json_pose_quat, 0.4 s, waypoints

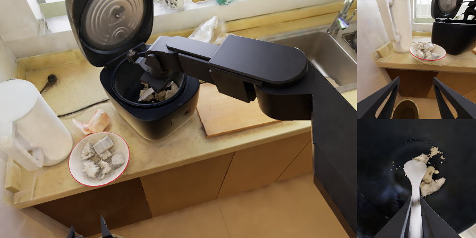R 639 -11 161, 17 7 -98, 70 -71 7, 16. L 307 253 89, 97 7 -24, 7 -100 0, 70. Camera 113 71 773, 54 -15 -83, -27 -96 0
{"right": {"position": [0.639, -0.011, 0.161], "rotation": [0.001, 0.921, 0.378, 0.092], "gripper": 0.016}, "left": {"position": [0.307, 0.253, 0.089], "rotation": [0.023, -0.787, -0.026, -0.616], "gripper": 0.070}}

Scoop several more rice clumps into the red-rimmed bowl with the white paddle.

{"right": {"position": [0.646, 0.002, 0.152], "rotation": [-0.020, 0.911, 0.389, 0.136], "gripper": 0.000}, "left": {"rotation": [0.023, -0.787, -0.027, -0.616]}}
